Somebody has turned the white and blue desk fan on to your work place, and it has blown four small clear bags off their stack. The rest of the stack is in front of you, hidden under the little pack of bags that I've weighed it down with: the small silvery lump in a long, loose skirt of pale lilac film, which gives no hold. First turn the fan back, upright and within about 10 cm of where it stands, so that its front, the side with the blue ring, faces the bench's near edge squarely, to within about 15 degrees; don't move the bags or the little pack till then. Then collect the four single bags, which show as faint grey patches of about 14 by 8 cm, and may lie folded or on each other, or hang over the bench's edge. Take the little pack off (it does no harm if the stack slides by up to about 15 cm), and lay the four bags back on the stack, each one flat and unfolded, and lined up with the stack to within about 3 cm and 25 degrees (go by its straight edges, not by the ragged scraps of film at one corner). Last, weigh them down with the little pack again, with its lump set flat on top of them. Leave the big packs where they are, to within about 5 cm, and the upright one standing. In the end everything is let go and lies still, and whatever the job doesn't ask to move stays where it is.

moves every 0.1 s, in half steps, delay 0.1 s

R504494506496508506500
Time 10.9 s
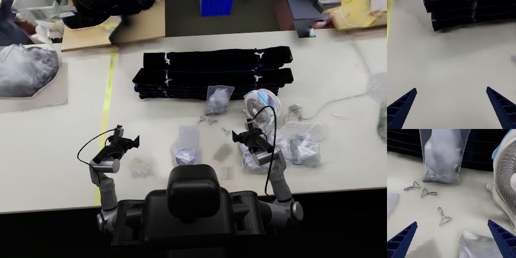C568 R573776360473560576595503531104e609745248 L412775350514559580598502481104e409761238

R507488510491514511500
R512474525483530521500
R520466533474544528500
R521454543476552531500
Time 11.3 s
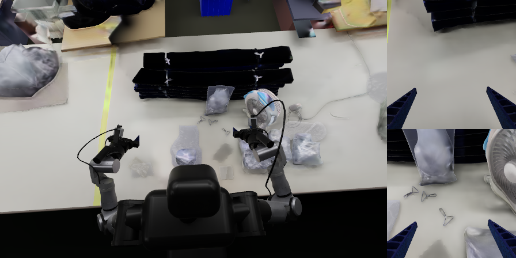C568 R575774363479565573598518513104e608745256 L412775350514559580598502481104e409761238

R523454544476556533500
R521454541478556531500
R523456542480560529500
R521456541482562527500
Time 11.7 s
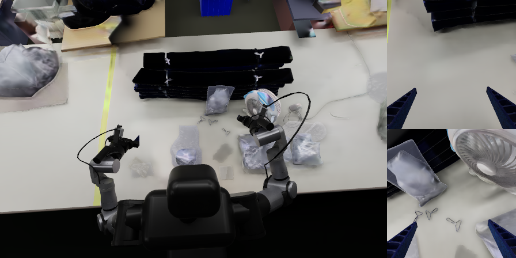C568 R582764372494576565583540460104e604741276 L412775350514559580598502481104e409761238

R519458541484562527500
R517460541488562527500e484448567
R520462539490564525500e488442559
R528466536493566520500
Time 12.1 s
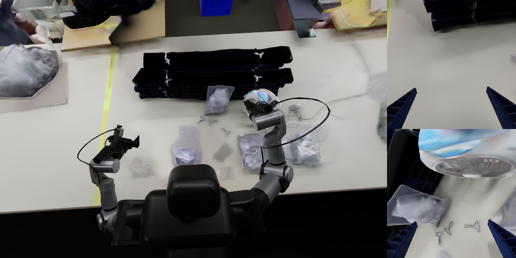C568 R585757379506581558550548427104e600734290 L412775350514559580598502481104e409761238

R526468534495566520500
R524474534497566520500
R530474536499568518500e475446543
R532482534503568514500e480448535
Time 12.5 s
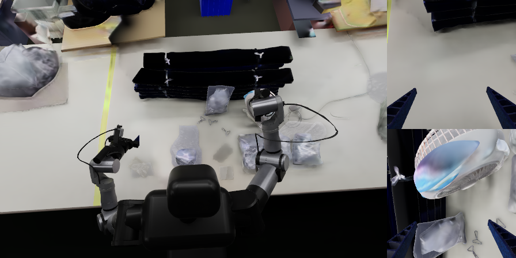C568 R592751387523586546493549413104e593724302 L412775350514559580598502481104e409761238

R544484533505568510500
R540492531509568511500
R538494530511568509500
R533498524512558507500
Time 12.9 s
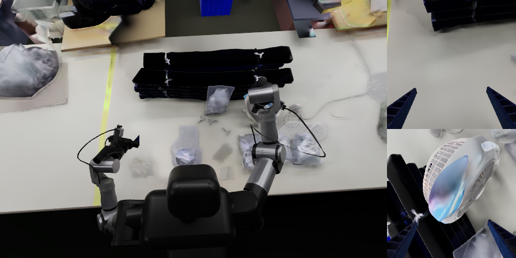C568 R603748394539585536447552433104e586716308 L412775350514559580598502481104e409761238

R529496522512550505500
R519498515508532503500
R507500508504518502500
R504500504502510500500
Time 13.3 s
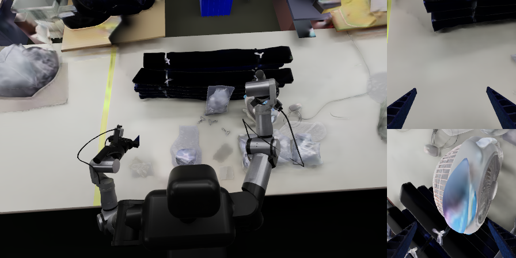C568 R607748397545584531431554452104e581711312 L412775350514559580598502481104e409761238

hold
hold
hold
hold
R495508492498500506486
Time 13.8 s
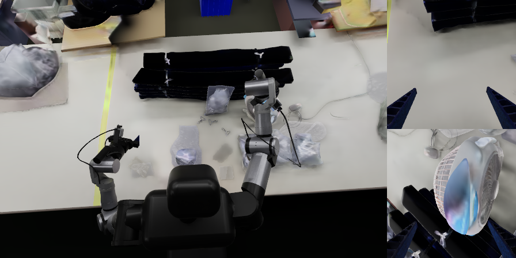C568 R607748397546584530430555454104e580710312 L412775350514559580598502481104e409761238

R491518483493500512486
R503532490493500510492
R514542499496502504500
R514538501
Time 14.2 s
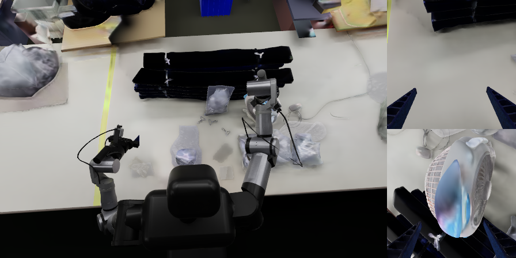C568 R607753396541587527427549452091e580711312 L412775350514559580598502481104e409761238

R510528503
R508514503500500500460
R502504498500498500460
R500500498500498500460
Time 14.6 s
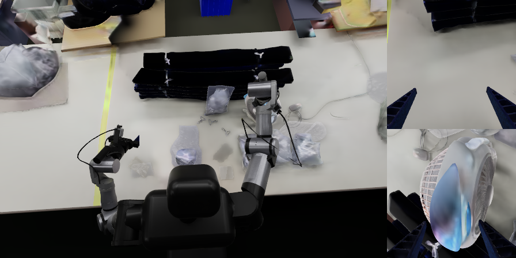C568 R608756397541587527427549452068e580711312 L412775350514559580598502481104e409761238

R502502498498500502477
R502502498498500502479
R500502496498500500479
R500502498500500500479
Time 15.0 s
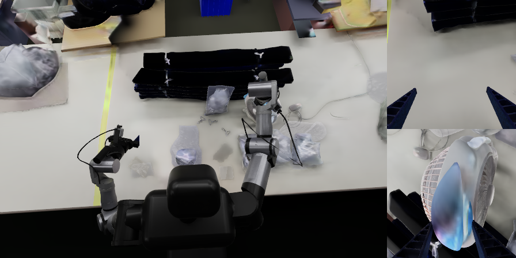C568 R608756397541587527427549452056e580711312 L412775350514559580598502481104e409761238

hold
hold
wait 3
R502494498498498502490
R504488496498494502490
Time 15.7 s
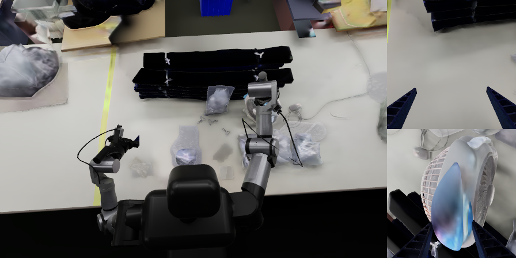C568 R609756397540587527428548451057e580711312 L412775350514559580598502481104e409761238

R502488498498486502490
R502490500498480502490
R506492500498474504490
R508494501498468504490
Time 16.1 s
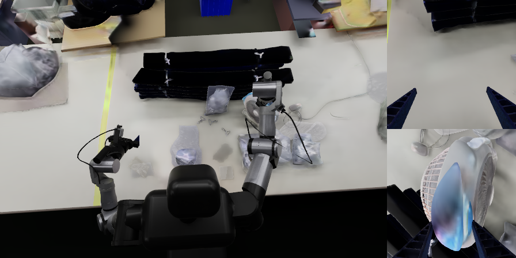C568 R609755395534589529435545439057e584711310 L412775350514559580598502481104e409761238

R508494501500462504490
R508496499500458504490
R510496497500458504490
R510498497500458502490
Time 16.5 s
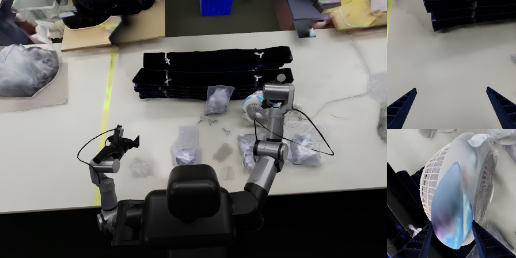C568 R611755395521591536456542421056e590711307 L412775350514559580598502481104e409761238

R510498495502458502490
R512498495504458500490
R512498497506460500490
R510498497508460501490
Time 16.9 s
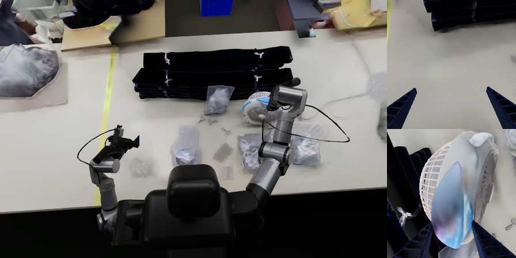C568 R612755394509590542480543412056e594711305 L412775350514559580598502481104e409761238

R510496499508468499490
R510496499506478498490
R506494500506480498490
R506494502506480498490
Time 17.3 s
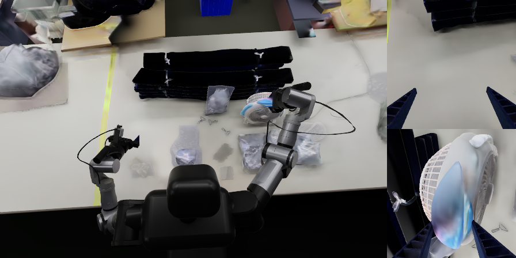C568 R614756393499589546500546411056e597710303 L412775350514559580598502481104e409761238

R504500502504490498490
R504506502
R502504504502500500540
R498502504502500500540
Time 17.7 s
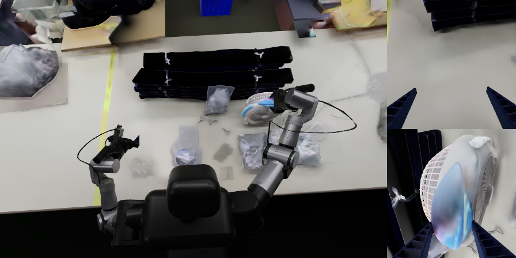C568 R615756393497588548506548412060e598710302 L412775350514559580598502481104e409761238

R498500502500500500539
R498498502500498500520
R498498502502498498506
hold
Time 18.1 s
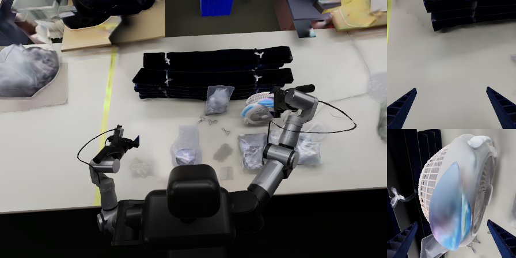C568 R614756393497587548506549413102e598710302 L412775350514559580598502481104e409761238

hold
hold
hold
hold
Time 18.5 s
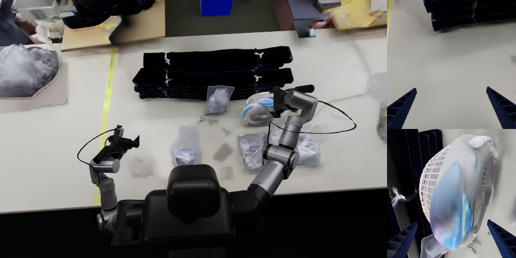C568 R615757393497587548506549413102e598711301 L412775350514559580598502481104e409761238

R501484492 L510504497494496494500
R501468482 L520510493489490489500
R488452461494502500500 L547520487479480479500
R470448442486502499500 L567528480470470470500
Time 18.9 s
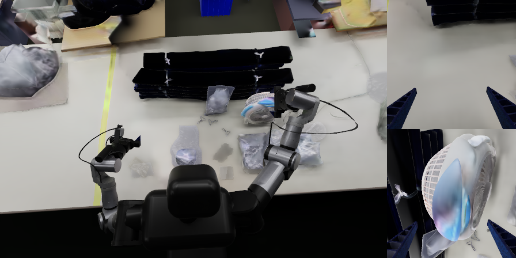C568 R613751388497589546505546412102e599711301 L415778348513565575599491491104e412762241

R436478436474500498500 L581528479468466468500
R410512434464502498500 L586530477466462466500
R392530437462500496500e491488509 L588532475466458468500
R392532435462500496500e506464502 L586532477466456472500e531502550
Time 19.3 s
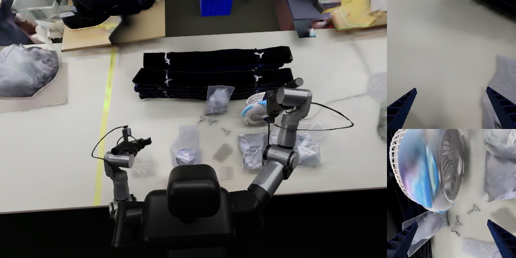C568 R594751375496597525504525403102e598711302 L431786342510580559591469528104e419765251

R408546430462500492500 L588532477466454474500e525498550
R408554434464500492500 L578536475463454480500
R404562438482508507460 L586536473465452480500
R406566440499516518460 L578538471465450486500
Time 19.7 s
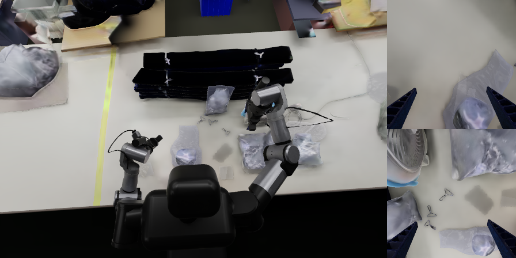C568 R572761361496600503500503400089e599709301 L449792337508591541566465566104e421762263

R412574438505518520460e554540441 L582540469463446488500e467446580
R410576440507518522460e550532441 L580542471462444492500e495452582
R414582436505516520460 L580540473464442496500
R412584434505516522460 L576536473468446498500
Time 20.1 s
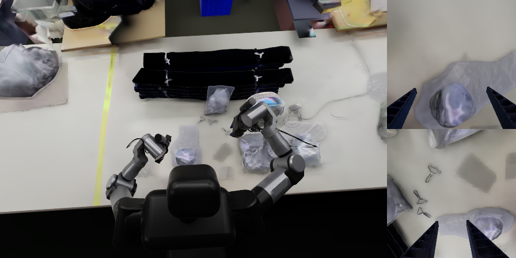C568 R553777350481598509484506402027e606719291 L466801331503598517528482594104e418754276

R412584438505516522474 L566530476474456500500
R410584436500514524491 L553526481478462503500e540482541
R408582436500514524500 L535518488484474503500
R412584438500516524500 L520512495492486501500
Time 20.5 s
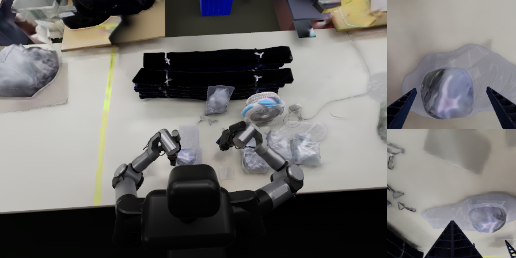C568 R534794339466593516470506405000e608732280 L477806327500600502499498600104e426751285

R421572443499514522500 L510506497496494502500
R435562450497512518500 Le483476517
R456542467499508512500 Le473468520
R471526476499504508500 L494500504
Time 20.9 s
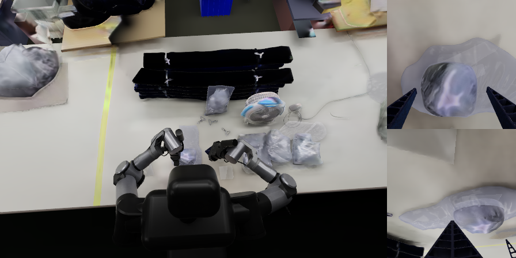C568 R521807330456587520461501408000e605743272 L479806326500600500497500600104e427749288

R487510489
R497504492 Le492492503
Le490490503
hold
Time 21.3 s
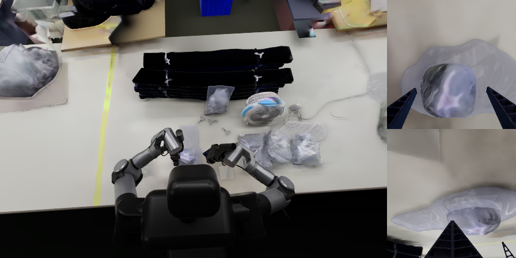C568 R519808329454587520461501408000e605745269 L479806326500600500497500600104e425747289

hold
hold
hold
hold
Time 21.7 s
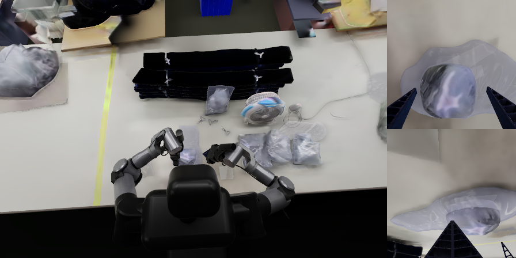C568 R519808328454587520461500408000e604745269 L479806326500600500497500600104e425746289

hold
hold
R488514495 L490514495
R475526490 L483530491
R461552485 L485558489
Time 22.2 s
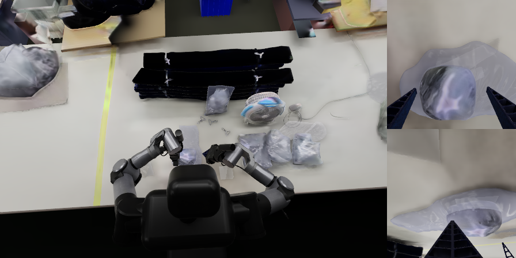C568 R518810328455587521460501408000e603747269 L478808326500600500497500600104e424746289

R461572489 L495578492e487506487
R467560490 L504562492e496498500
R472536494 L510534497
R474514498 L522512501
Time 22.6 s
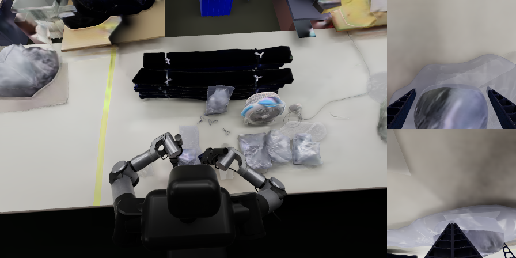C568 R510822326454587520460500408000e596753268 L477821325500600500497500600104e423748287

R474502498 L524504500
R484498499 L514500501500502498476
R494500500 L506500500500502500476
L502498500500500500483e496488508
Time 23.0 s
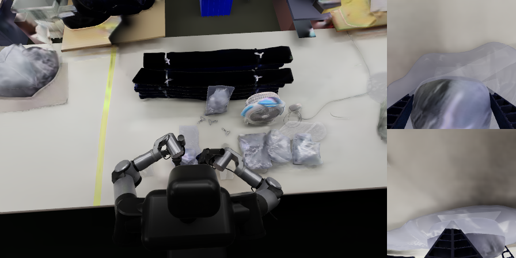C568 R507822326454587520460501408000e594755269 L480822325500600500497500600095e425748288

L502498500500500500486e494488508
R496498500 L500500502502500500486
R496498500 L502500500500500500486
hold
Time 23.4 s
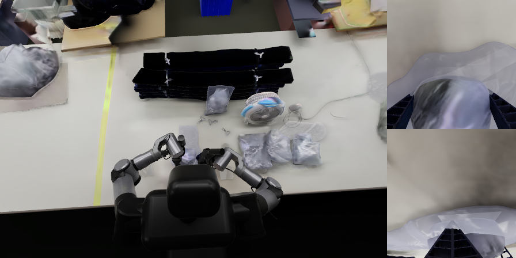C568 R507822326454587520460501408000e594755269 L480822325500600500497500600094e424747289

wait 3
R498482500 L500482500
R498464502 L500464500
R474462532 L476462531
R452470559 L452470557
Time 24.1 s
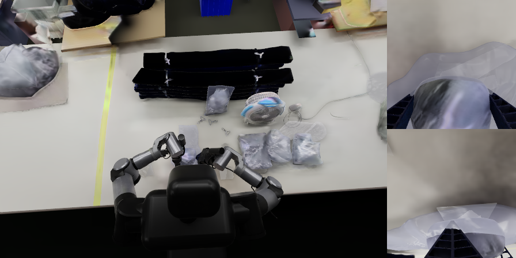C568 R505818328455587519461500408000e591754274 L479817327499600499498501600094e423744290

R426480586500498500500 L429484582502496498490
R416492599 L416496595502494498490e483462519
R411496605502496500500e389492579 L410498598500492500490e494462524
R411498605e383480573 L410498598500492502490
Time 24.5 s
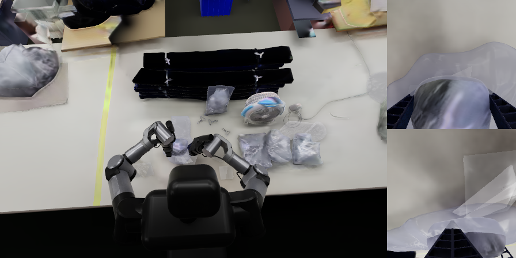C568 R488815347454587518464501407000e574753288 L462815345500600500496500600094e421738294

R422500591 L422500587500494500490
R435502578500500500500 L435502574500494500490
R459516553 L457516547
R478528533 L476528529
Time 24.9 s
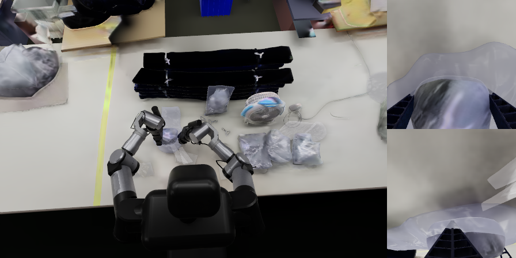C568 R475816361454587518464501407000e556749298 L449816359499600500494500600094e425733299

R493534514 L493532512
R500530506 L498528502
R510516501 L500516500500500498514
R516504501e520492507 L500506500500500500510
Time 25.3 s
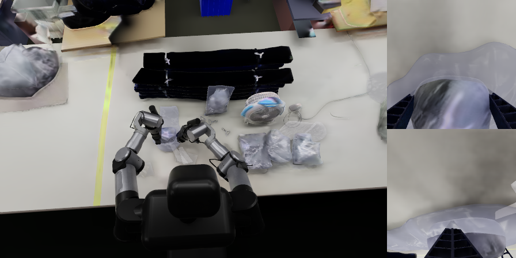C568 R474822364454587518464501407000e550747300 L447821361500600500493500600096e430732300

R514500503e517492509 L502500500500498500507
R510502505
hold
hold
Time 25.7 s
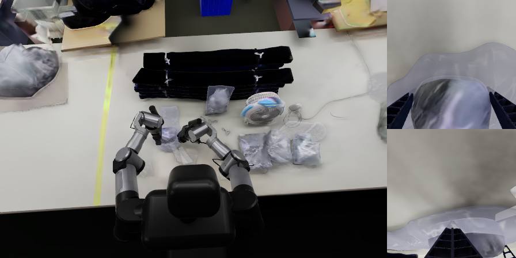C568 R475822364454587518464500407000e554746301 L447822361500600500492500600103e429732300

hold
R516492503 L484492499
R528482504 L472482498
R534452502 L468450496
R528424500 L476422494
R547430485504484492540 L476432466502484500460
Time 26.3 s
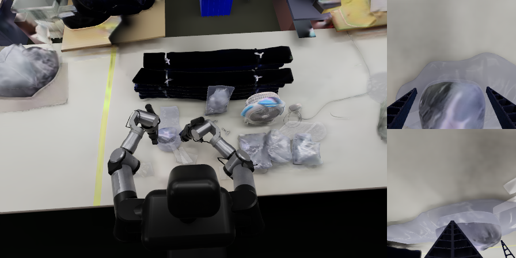C568 R481813364454587518464500407000e561745301 L441812361500600500492500600103e421731297

R570450468509470483540 L478454436500468500460
R593478452512460475540 L478486398498456498460
R602500436512450471540 L481500385500446498466
R608510433510448469540 L478510370500444500479
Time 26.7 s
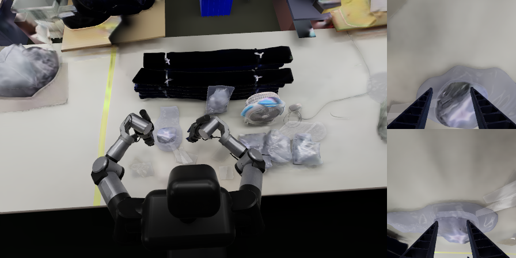C568 R499806355465593513494512401058e575740301 L436806343500600500457500590044e403732285

R608508435508448468540 L478508372500442500492
R608506435504446470529 L478510374500444500500
R608506435502446472515 L478508378500444500500
R608508437500448474505 L483506393500452498500
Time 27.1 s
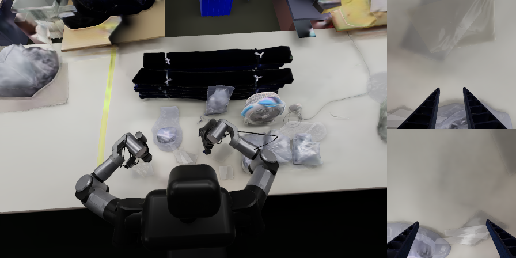C568 R522807342482598507536513408102e588735298 L431808317500600500422500562036e390734265

R608508435498446474500e548484475 L486506411500462500500
R592506446495454478500e537488478 L490504441500474500500
R573504455495464484500 L494502464500486500500
R550502469497476488500 L497500486500492500500
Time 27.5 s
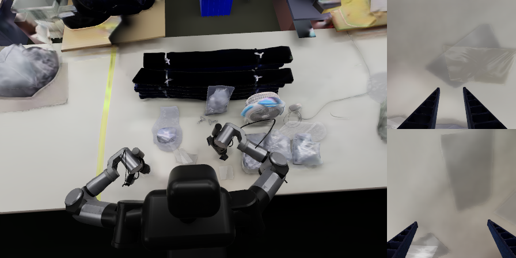C568 R541808331497600502567503426102e597731295 L428809304500600500410500544036e385732253

R533504478497486492500 L500500494
R515502491498494498500
R508502497
hold
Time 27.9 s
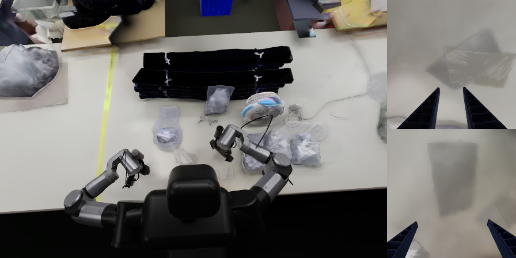C568 R545809328500600500572500430102e599730293 L428809303500600500410500543036e384732252

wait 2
R504514498 L502514498500502500500
R506528500500498500500 L502528496
R510552499 L505550490498504500500
R508568499500496498500 L505564490
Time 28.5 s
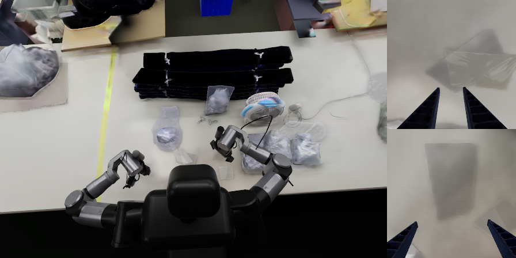C568 R546814329499600501573501431102e599732293 L429814303500600501411499545036e385734251

R506554494 L503552490
R500534496 L500534494
R500522500 L500522498
R500516498 L500516498
